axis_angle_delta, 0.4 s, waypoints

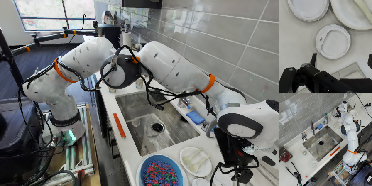R 619 -473 88, 2 1 -100, 51 86 2, 88. Camera 129 -602 657, 33 76 -56, 93 -36 5

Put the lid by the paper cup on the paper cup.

position: -0.2 -0.5 -8.2; rotation: -0.06 0.44 -0.90 3.0
